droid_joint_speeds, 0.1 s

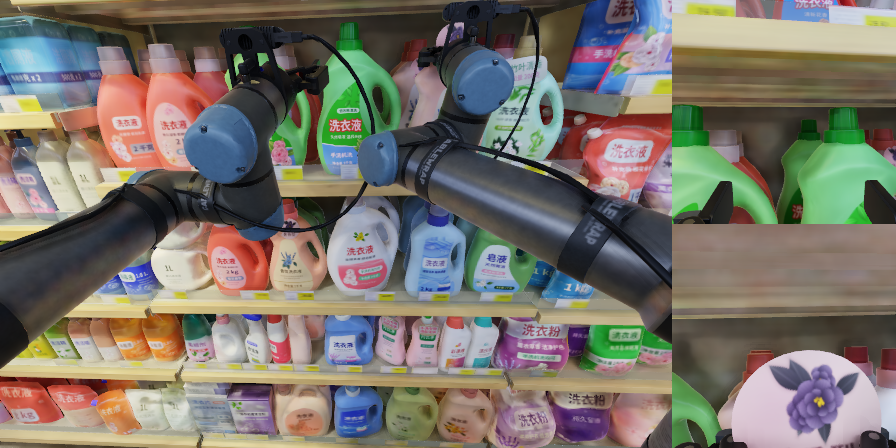R joints -54 -92 -84 7 50 -8, 650 -206 1407, 98 -10 18, -10 -100 0, 55. L joints -95 -76 -104 14 88 -1, 505 110 1387, 95 -13 27, -13 -99 0, 88. Camera -110 -5 1388, 88 7 -47, 6 -100 -3

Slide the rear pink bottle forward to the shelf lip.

[0.00, 0.00, -0.01, 0.03, 0.01, 0.00, 0.00, 0.00, 0.00, 0.00, 0.00, 0.00, 0.00, 0.00]
